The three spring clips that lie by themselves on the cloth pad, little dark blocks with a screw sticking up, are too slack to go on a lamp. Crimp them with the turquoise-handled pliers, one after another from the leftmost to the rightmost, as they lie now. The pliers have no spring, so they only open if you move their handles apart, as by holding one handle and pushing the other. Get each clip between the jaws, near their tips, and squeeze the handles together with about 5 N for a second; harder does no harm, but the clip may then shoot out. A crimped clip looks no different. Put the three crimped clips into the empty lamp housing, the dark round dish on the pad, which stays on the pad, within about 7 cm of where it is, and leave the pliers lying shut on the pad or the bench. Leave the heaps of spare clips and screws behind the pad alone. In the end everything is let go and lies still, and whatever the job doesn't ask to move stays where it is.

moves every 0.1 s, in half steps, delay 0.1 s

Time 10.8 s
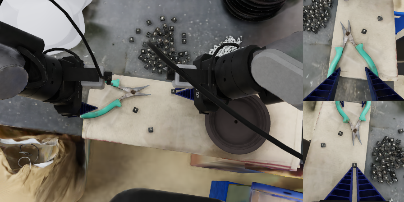C578 R528712299442582499498500600010e604624254 L483716297558582498497500400057e399623265

hold
R477500508500490500491 L500488500
R453500519500478500491 L500476500
R448508516501482502491 L502468501
R461516508501492502491 L502470499
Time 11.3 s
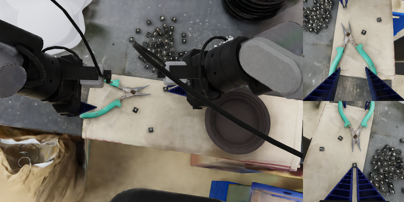C578 R522712301443582494489500599010e600626258 L483713297557582498497500400057e399622264

R480512501 L515482502500492500540
R492504502 L526494505500486500540
L532500502500486500533
L530500502500484500514
L518510499502492499500
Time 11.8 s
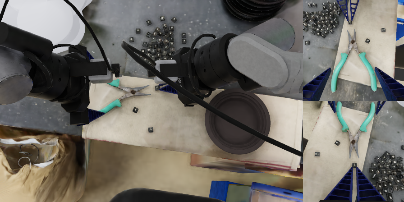C578 R519714302443581492487500599010e597628261 L487711299557582503507499400099e400620265

L507522496
L501528496
L499528498
L498516501
L499506498
